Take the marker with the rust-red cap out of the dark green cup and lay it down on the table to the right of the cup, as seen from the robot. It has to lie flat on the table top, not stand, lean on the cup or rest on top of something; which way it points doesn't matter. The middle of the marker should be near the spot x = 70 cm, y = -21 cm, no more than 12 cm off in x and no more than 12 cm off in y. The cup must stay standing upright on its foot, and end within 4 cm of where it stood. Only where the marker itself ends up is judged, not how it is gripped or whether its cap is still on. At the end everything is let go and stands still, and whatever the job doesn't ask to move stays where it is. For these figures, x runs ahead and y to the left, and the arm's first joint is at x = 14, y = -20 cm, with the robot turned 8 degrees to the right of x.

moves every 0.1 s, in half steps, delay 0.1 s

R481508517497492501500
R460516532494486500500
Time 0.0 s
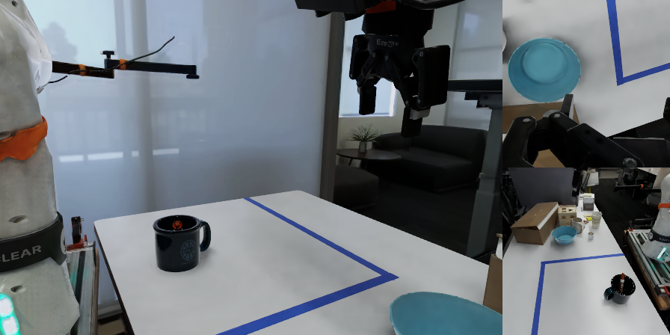C512 R549510364511596527473476593089e427409340

R440524548491478501495
R424526555489472500495
R417524557488470498500
R434514540491476497500
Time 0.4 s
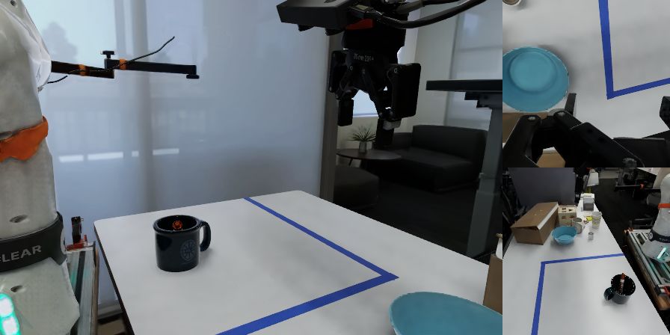C512 R542514372506597525465479591083e426409341

R434512540491478497492
R432514539491476495492
R425520547489474496495
R438516537491478495500
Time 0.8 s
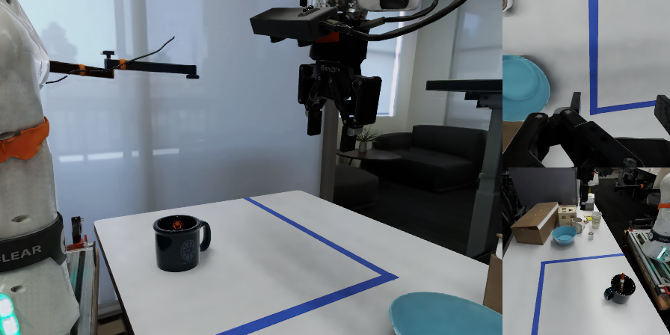C512 R532518379502598521455482587075e422410340

R437516539491478495491
R435516538491476495491
R428520546489474496492
R442514536491478495500
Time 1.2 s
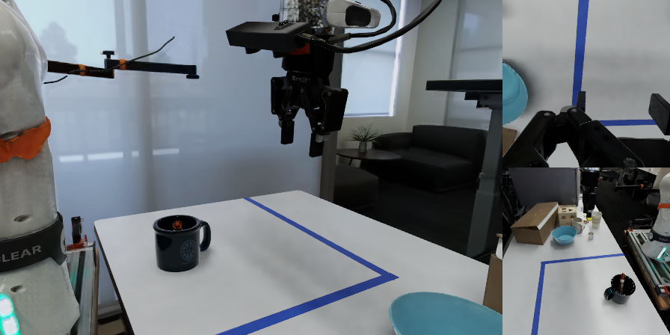C512 R523521386499599517444485582066e419410339

R441516538489478494489
R439518539489478494489
R430522545489476496493
R445516535491480495500
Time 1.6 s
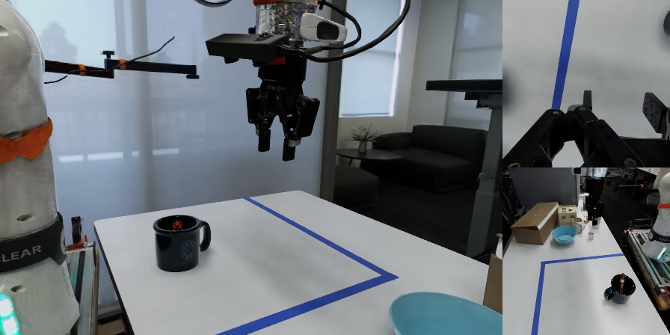C512 R514525394497599513434489575056e417411339

R445518535489480494490
R441518538489478494490
R434522546489474496491
R446518536491480495500
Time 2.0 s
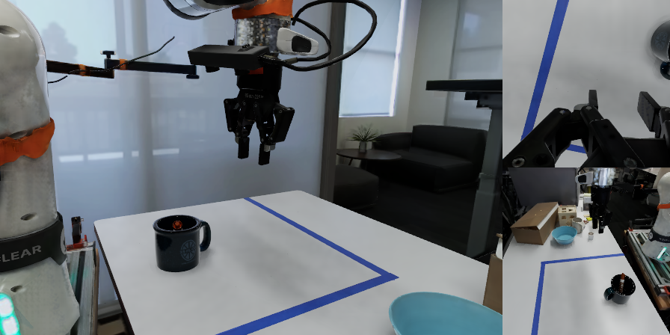C512 R505528401495600508426492566046e416411338

R448520536489478494491
R446524538489476496491
R439528546487472495494
R452524538489480496500
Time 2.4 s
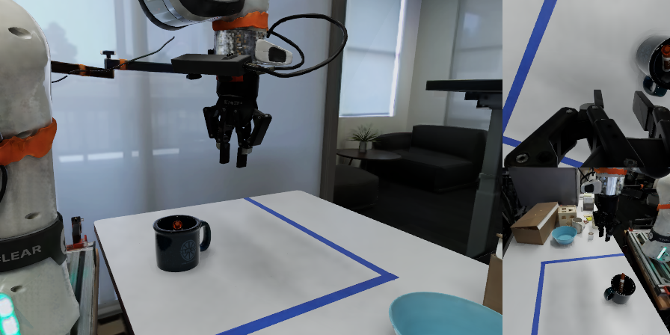C512 R495531407495600502418494556037e416411339

R453528540489478496495
R453532542488474498495
R447536545486470497500
R443540551484466498500
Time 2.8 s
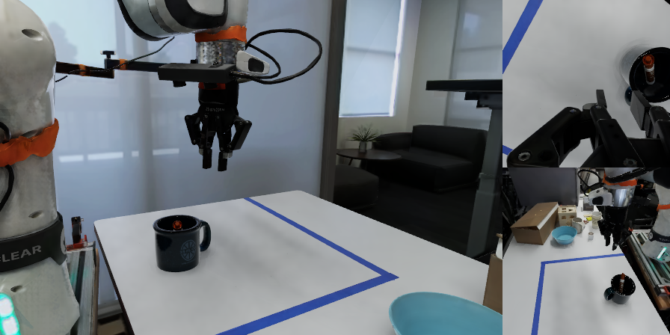C512 R486535414495600496411497545032e418410341

R441542555484462498500
R454536549485468499500
R458538551485464499500
R463538548484464498500
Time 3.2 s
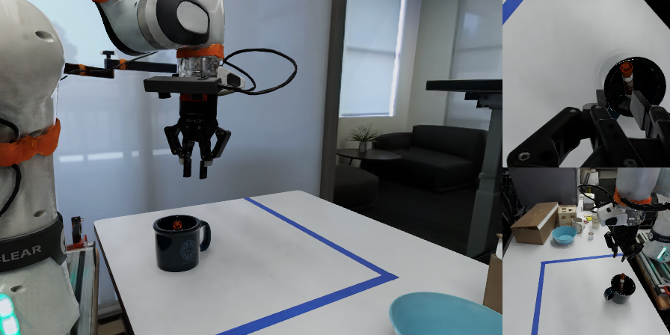C512 R476541420496599488404499528032e422409346

R472534543485468499500
R477534540487468500500
R482532536487470500500
R486530531489472500500
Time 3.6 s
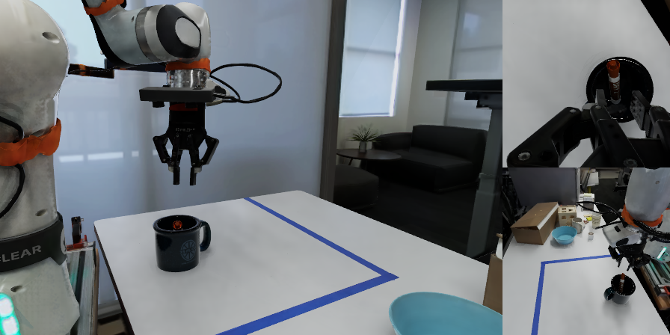C512 R470546425499598481401501512032e428409353

R490526528491476501500
R496524522491476501500
R499520519491478501500
R503520516494478500500
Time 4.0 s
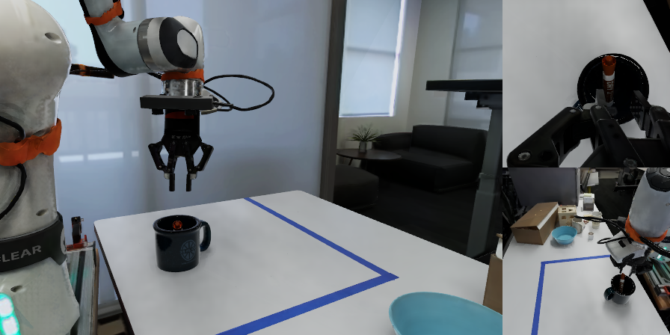C512 R468550427500597476400500501032e432409359

R502518513494478500500
R502518513494478500500
R502516513494480500500
R502510513496486501500
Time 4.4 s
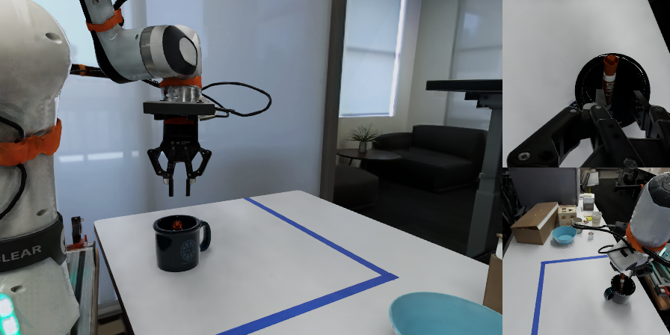C512 R467553428502596472400500491032e435410363

R504504512498490499500
R507500511498494499500
R507498509
R505496508
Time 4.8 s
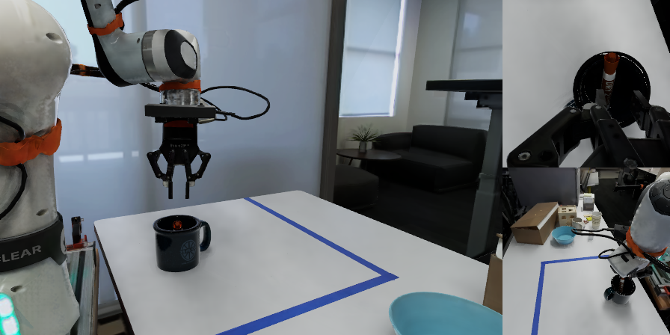C512 R467554428503596471401499488032e436410365

R504498506
R503498503
hold
hold
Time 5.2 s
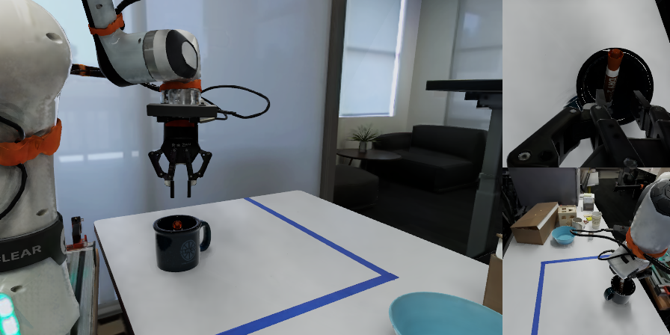C512 R468554430504596471401500486032e437410365

R499498496
R499498496
hold
hold
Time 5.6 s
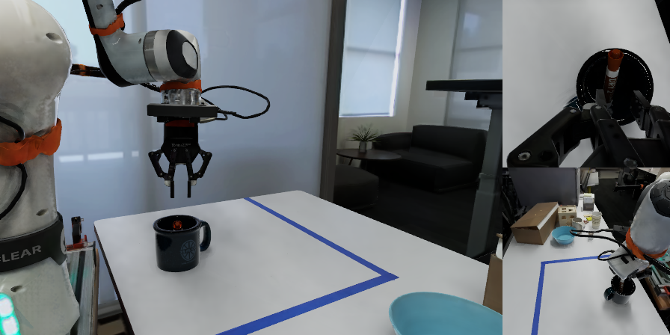C512 R468554429504596471401500486032e437410366

hold
R496522494
R493546491
R490566486
R491578484
